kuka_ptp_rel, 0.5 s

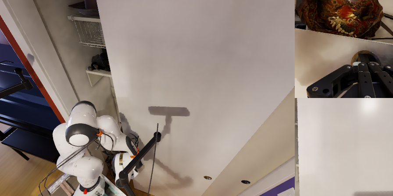R joints 21 6 -63 -171 101 123 -81, 306 -76 -508, 67 43 -60, 50 33 80, 0. Camera -68 -495 575, 62 42 -66, 57 -82 0

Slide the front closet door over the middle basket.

PTP_REL {A1 -4.30, A2 -11.83, A3 -5.59, A4 0.25, A5 -22.45, A6 9.52, A7 7.10}
GRIP(40.4)
